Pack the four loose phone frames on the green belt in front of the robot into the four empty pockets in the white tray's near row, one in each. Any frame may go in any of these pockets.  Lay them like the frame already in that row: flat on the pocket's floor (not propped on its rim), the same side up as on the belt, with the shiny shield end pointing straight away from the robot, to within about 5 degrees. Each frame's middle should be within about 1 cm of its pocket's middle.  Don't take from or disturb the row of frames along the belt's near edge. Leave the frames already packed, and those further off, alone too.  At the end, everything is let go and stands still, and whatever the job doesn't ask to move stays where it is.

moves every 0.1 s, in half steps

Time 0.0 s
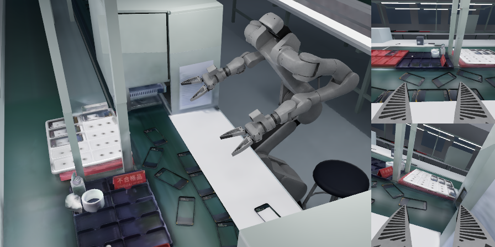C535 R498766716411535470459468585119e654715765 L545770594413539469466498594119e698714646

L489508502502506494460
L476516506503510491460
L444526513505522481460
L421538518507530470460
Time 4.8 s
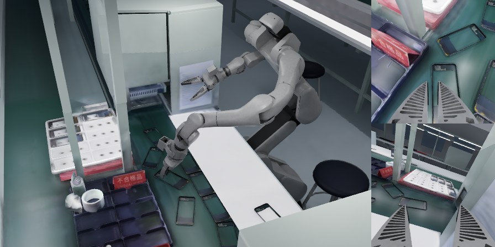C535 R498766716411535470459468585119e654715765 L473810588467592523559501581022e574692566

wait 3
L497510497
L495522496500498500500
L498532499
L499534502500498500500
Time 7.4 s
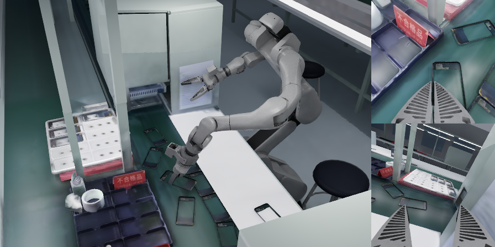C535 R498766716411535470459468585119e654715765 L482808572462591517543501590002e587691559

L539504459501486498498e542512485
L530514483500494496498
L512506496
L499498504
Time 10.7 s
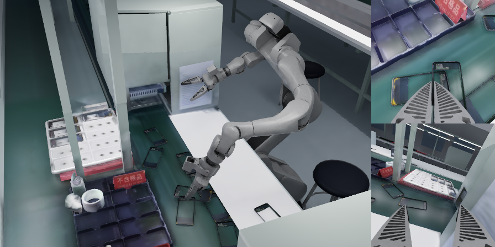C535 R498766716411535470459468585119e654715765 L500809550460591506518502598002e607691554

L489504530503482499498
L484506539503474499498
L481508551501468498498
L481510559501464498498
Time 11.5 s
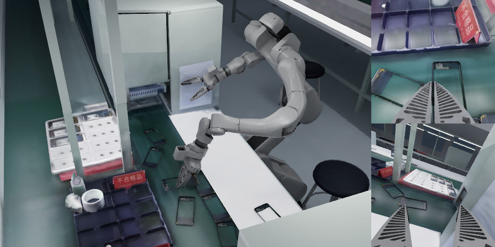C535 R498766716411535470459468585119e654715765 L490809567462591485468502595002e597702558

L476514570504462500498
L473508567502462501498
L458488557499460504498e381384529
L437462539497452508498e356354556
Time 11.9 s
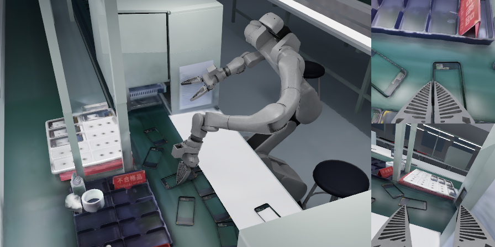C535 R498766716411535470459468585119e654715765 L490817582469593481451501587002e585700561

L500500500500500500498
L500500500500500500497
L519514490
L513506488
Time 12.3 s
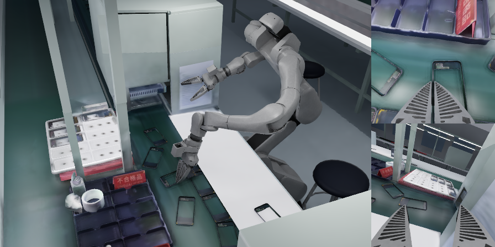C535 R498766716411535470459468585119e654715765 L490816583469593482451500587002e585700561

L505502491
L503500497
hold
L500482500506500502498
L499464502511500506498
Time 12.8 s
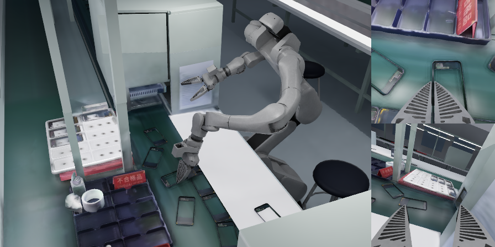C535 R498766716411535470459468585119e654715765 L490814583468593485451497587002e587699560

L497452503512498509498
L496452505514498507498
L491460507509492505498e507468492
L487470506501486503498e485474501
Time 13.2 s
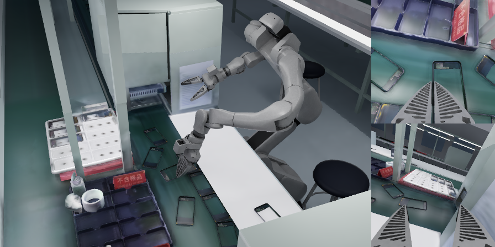C535 R498766716411535470459468585119e654715765 L490807584465593490448490585002e590694558

L475470510499482504498
L476478514499482504498
L482490519499484502498
L470478512499484504498
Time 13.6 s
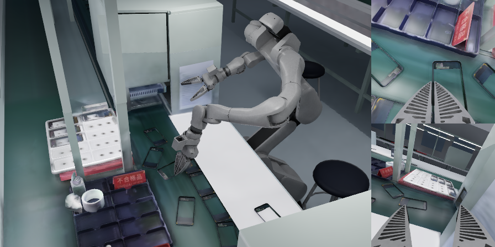C535 R498766716411535470459468585119e654715765 L487806587466593485438490578002e584690560

L468478512499484504498
L470482512499484504498
L472486511499484504498
L475488510497484503498
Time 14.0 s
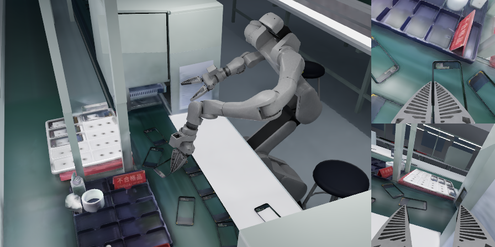C535 R498766716411535470459468585119e654715765 L483805590467592480431490571002e575685565

L477492511497482503498e451468535
L474492512499482504498
L472492513499484504498
L483506513497484501498e455486541
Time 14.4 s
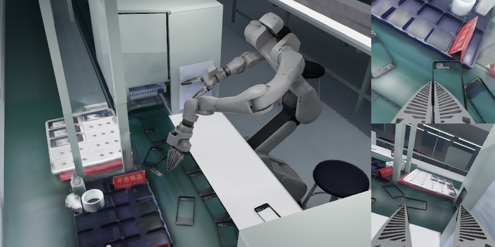C535 R498766716411535470459468585119e654715765 L480805592468591475423490563002e567681572

L488512509495486496498e450482548
L483508505494490493498
L489512502492494493498
L499522502493496491498e463494548
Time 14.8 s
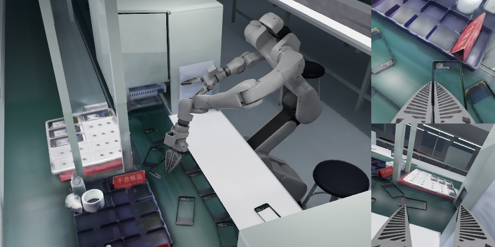C535 R498766716411535470459468585119e654715765 L479809593474592469419497558002e558680581

L499518502494498493498
L492510499495498496498
L499508497
L506506500
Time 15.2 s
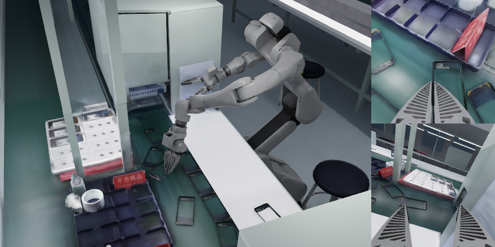C535 R498766716411535470459468585119e654715765 L477811593476591466418500558002e555680586

L506504500
L506504500
L506504500
L507504498
L505502498
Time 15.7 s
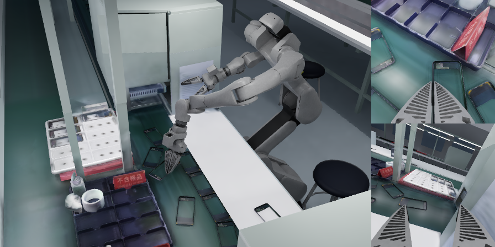C535 R498766716411535470459468585119e654715765 L478811593477591467418500557002e555681586

hold
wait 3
L497514503
L493526506
L495526509
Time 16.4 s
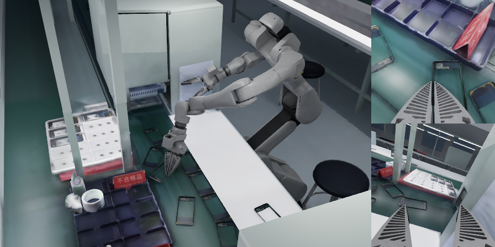C535 R498766716411535470459468585119e654715765 L477814594478591466418501557002e554682587

L498518506
L497510501
L497506501
L497504503501502503514e495492507
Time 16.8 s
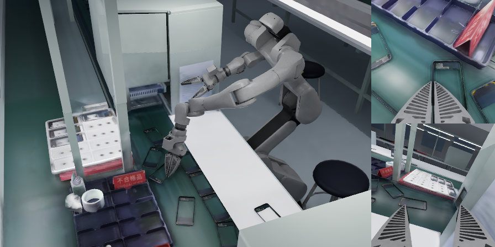C535 R498766716411535470459468585119e654715765 L478817594478592467418501557003e553684588

L495502502501502503510e495490507
L490492503499502502507
L492494504
L496496500
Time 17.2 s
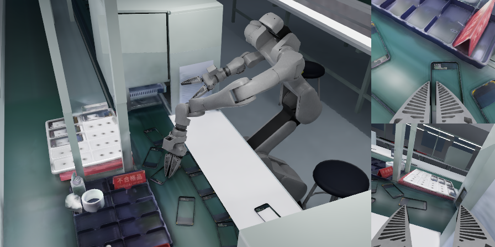C535 R498766716411535470459468585119e654715765 L478817594477591467418500558011e553682589

L497496501
R500504487501500498460 L497488501
R500506472499500497460 L500478500
R499510440498502495460 L500466500
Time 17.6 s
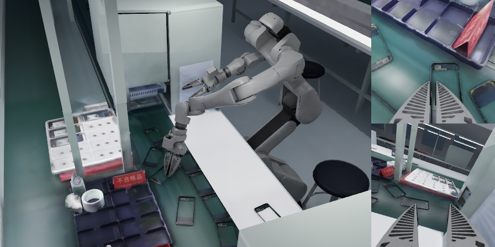C535 R498768711412537470458470586070e653718764 L478814594477591466418501558011e554680588

R499516416498502495460 L498456499500504500500
R494518394496502492460 L498452495499516502500
R493522380497502490483 L499454491499524504500
R487518378496502492500 L500458483496534505512
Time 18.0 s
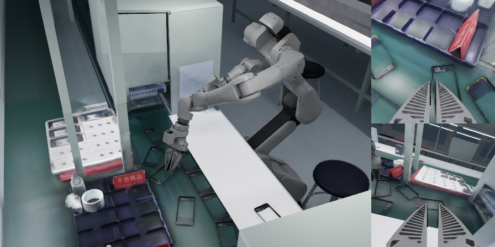C535 R500774688415543470457475587024e645734757 L478806593472591469426500567014e558673583

R485518377496502492500 L501460479496542505512
R483522379496502492500 L505468476495552507507
R481524378497500490500e448558387 L505474474497560509500e556448457
R476530380496492488500 L510482474497562508500e561456456
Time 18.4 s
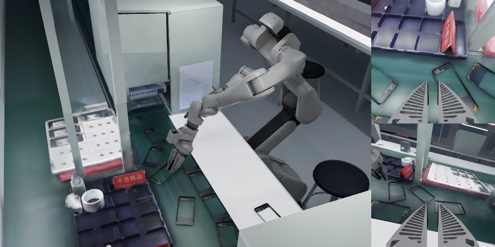C535 R498781663419549468454480587024e633749739 L480802588458589480458500591023e568665574

R474536380495488483500 L501476473497562509500
R469536380498482482500 L507486469498560510500
R466532377499476480500 L511488470499560508500
R459532385501476481500 L508490467501560509500
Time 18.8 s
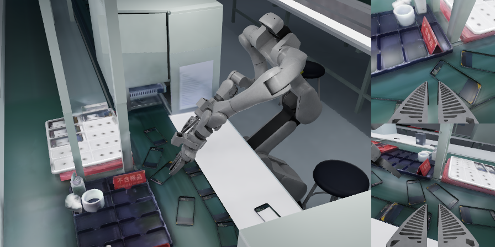C535 R494791639432560457440489579024e614757721 L482801584448585502503499600023e579662566

R457530384501476481500e376520420 L507494464501560509500e545510470
R459532385502474482500 L509500463501556509500e532522476
R460532383504474482500 L515510465502552507500
R467542394504476484500 L511512470502546505500
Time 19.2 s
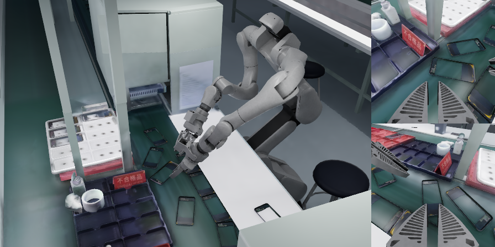C535 R488801617451570448425496566024e593757705 L484801578448582525543499590023e583665563

R469550405503478486500 L505512474502540505500
R475546435503484491500 L506514483500528504500
R482536457501490496500 L506512489501520503500
R491518478 L503506497500512500500
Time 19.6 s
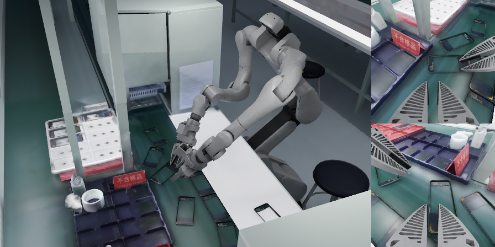C535 R484810605460574445419500558024e582755699 L485802574452580535558499581023e580670563

R497504490 L501506498
R497496497 L501502503e506506496
R497498497 Le508504495
R498498499 L509508499
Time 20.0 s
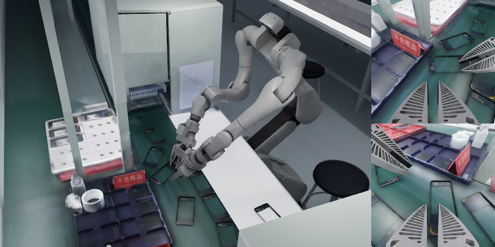C535 R484811604461574445419500558024e581755698 L485802574452580535559500581023e581671563

L508508503
hold
hold
hold
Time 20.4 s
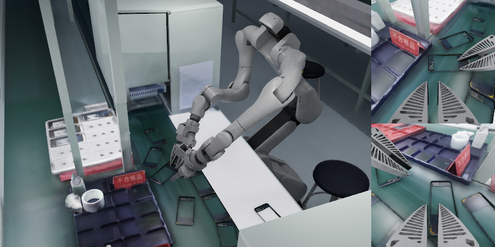C535 R484811604461574445419500558024e581755698 L485803575452580536560500580023e581671563

hold
hold
hold
R506512496
R509522493
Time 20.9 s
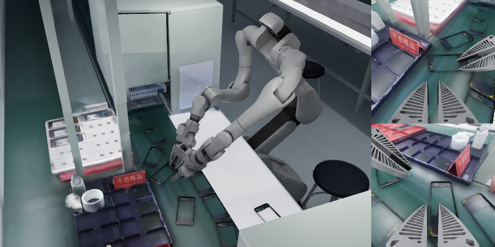C535 R484811604460573445419500558024e582755698 L485803575452580536560500580023e581671563

R513532494
R512532496
R509526499
R506520500
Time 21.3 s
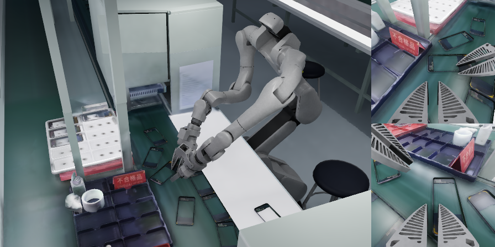C535 R486816603460573444418500558024e584755699 L485803575452580536560500580023e581671563

R504514501
R502510501
R502506501501502498476e491504507
R502504501501502498476e491504507
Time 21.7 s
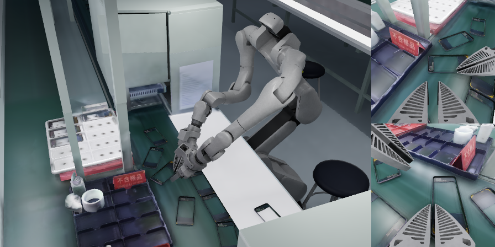C535 R486818602461573444419501559004e583755699 L485803575452580536560500580023e581671563

R498502506502500501494
hold
hold
R502502501
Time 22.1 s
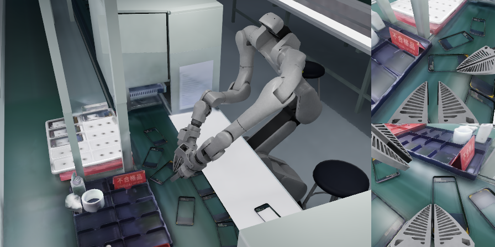C535 R486818603461573445419500558003e583755699 L485803575452580536560500580023e581671563

R502496501 L497500508
R502488501 L494500517
R495472507 L484502537501504503500
R491460514500502500498 L477502556501508503500
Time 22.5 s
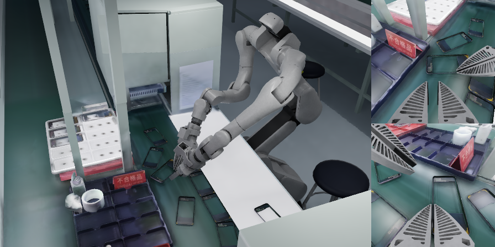C535 R486814604461574445419501559003e582756700 L484803579453580536561500579023e579671564

R476454542502506501498 L473506573502508501500
R466454564500510500498 L467506584502510501500
R449460598499516502498 L470510587502510501500
R438468622501518503498 L471510585502510501500e476516514
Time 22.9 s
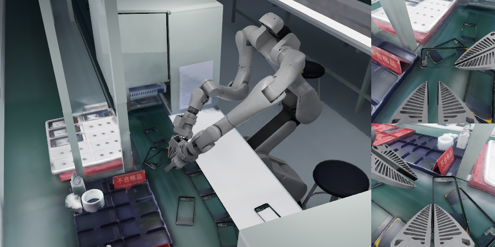C535 R477805620455573449424499565003e581757702 L477803596454579541567500574023e573672568

R446476625501518498498 L473510586502510501500e476520514
R450476620499518497498 L481520580501508498500
R440472612496518499498 L477518585500510500500
R430470609498518499498 L470510587502510501500
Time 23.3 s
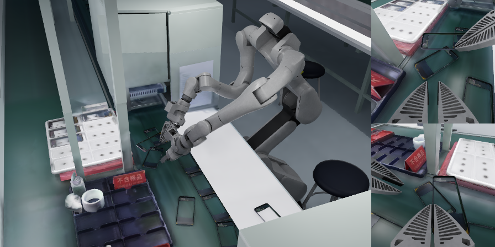C535 R465800645450574455433500575003e579757703 L471806613457579544572500569023e567676572

R408470598500518500498e443490492 L471510585502510501500
R393470582500516500498 L471510585500510500500
R379472568499514502498 L471510585500510500500e469526531
R366474568499514502498 L469508584502510501500e471530532
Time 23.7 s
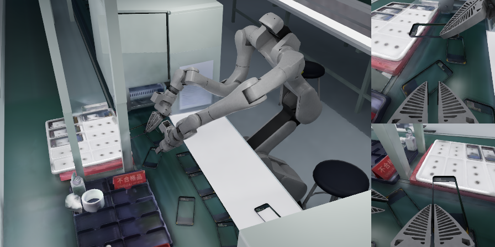C535 R444797663445574461443501582003e565754702 L464806630460578548577500564023e559679580

R364478563499514502498 L480520578501508498500
R362478562501514503498 L476518583500510500500
R365480559501514503498 L470510587502510501500
R365480561499514504498e406434484 L472510588503510499500
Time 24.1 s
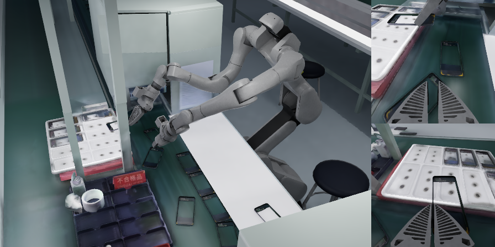C535 R417796678441575468452500588003e546744700 L459808646463578551581500558023e553684589

R365482559499514504498 L472510588502510501500
R366482551499512502498 L471510590502510501500e474538559
R378494547499510502498 L475508580502508501500e479538556
R388502549499510504498 L483518564501506498500
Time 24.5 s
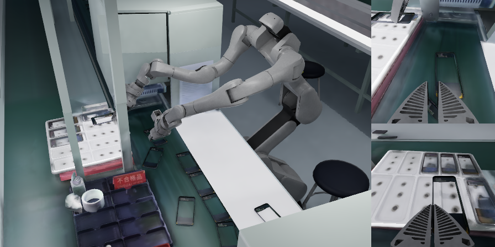C535 R393797689439575474461500592003e528730701 L454809662466577554585500553023e548690600

R422516531499506504498 L487512546501506498500
R446520519499504502498 L489504534
R473512509 L494502517
R486494503 L497500508
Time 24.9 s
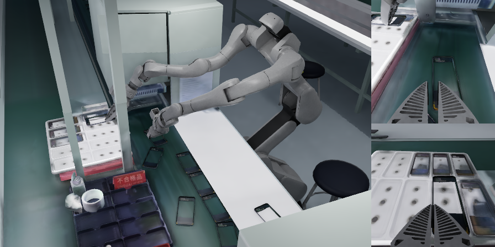C535 R385801693438574475463500593003e519721704 L452811667468577555586499551023e546692606

R494492500
R496496499
R496496500
R496496499
R497498501
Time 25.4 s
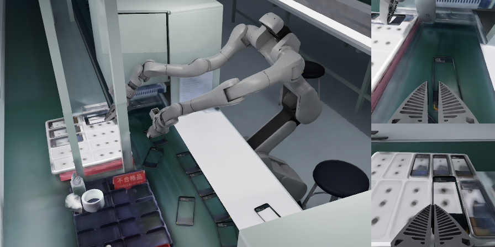C535 R384801693438574475463500593002e519720704 L452811668468577555586499551023e546693607

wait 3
R497514501 L498510499
R497526501 L497520501
R497532501 L499526504
R497534501 L500528504
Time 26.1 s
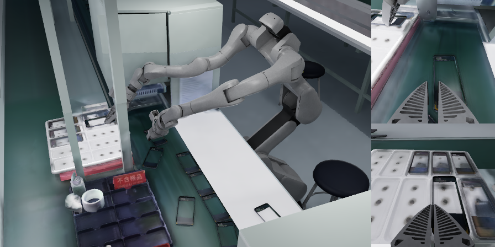C535 R384806693437574475463500593002e518720706 L451814667467577555585499552023e546696609

R500524500 L501522503
R500516500 L503518503
R500510500 L502512501
R500506500 L502508501
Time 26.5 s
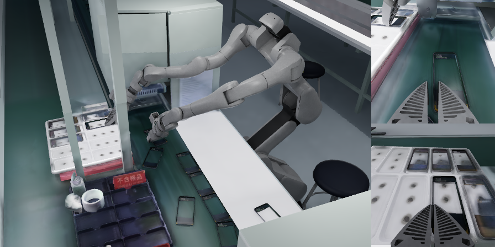C535 R383809693437574475463500593002e517719707 L451817668467577555585499552023e546699611

R500502500500500500514 L502504501499502502477
R500500500500500500506 L502502501499502502477
L501502498500502500494
hold
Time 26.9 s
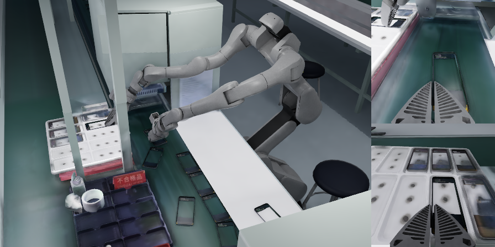C535 R383809693437574475463500593007e517719707 L451817668468577556586499551002e546699612

hold
hold
hold
R500498500 L502492501
R500496500 L500484500
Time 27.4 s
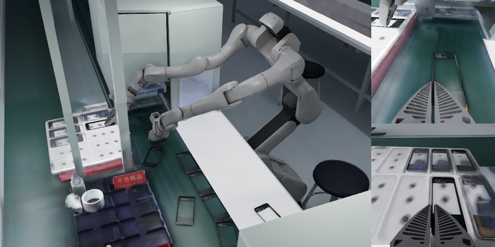C535 R383809694437574475463500593006e517719707 L452817668468577556586499550002e546698611

R501490498 L499470497499496502498
R503484499 L500460496499492502498
R503480499 L508458496501480498498
R504480500 L512462496501470498498
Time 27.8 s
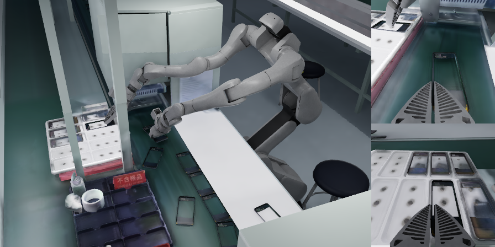C535 R383804694437573475464501593006e518720706 L453811668462577552581500559002e547691602

R506478500502500501518 L527476495500456500498
R511478500501500503518 L536484494500446500498e539504418
R517482500499500502511 L551492495501440496498e537532433
R522486504499500502500 L560510494502440494498
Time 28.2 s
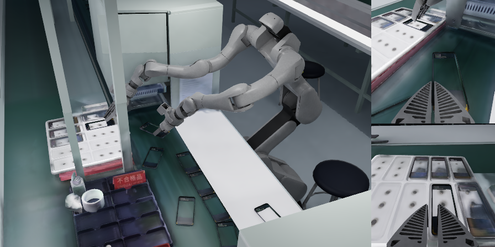C535 R384798694435572475464500593023e521723704 L458806667444576533551501586002e553691589

R516496504 L545512499501462496498
R515504501 L536504507503466497498
R515500501500498500500 L530496500501456498498
R511500500e513520505 L537496509503458499498
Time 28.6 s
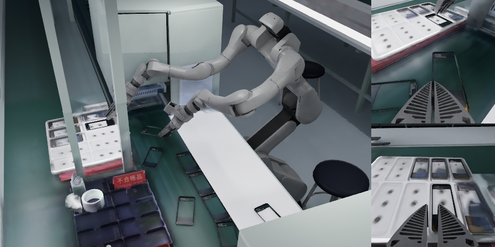C535 R386797694435571473463501593023e524727704 L464806666437576514524501597002e555698588

R506506500 L535496515503462499498e499548521
R504508508 L527496512503470497498
R502506505 L525500513503478497498
R504504501 L516498508503482499498
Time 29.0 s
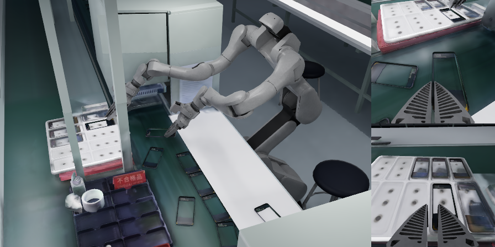C535 R387797695435571474463501593023e524728704 L472808667438578502503500600002e552701594

R502504501 L490472505502484505498e458412561
L485472505502488505498
L488480509500490504498
L500500504499490502498e481466551
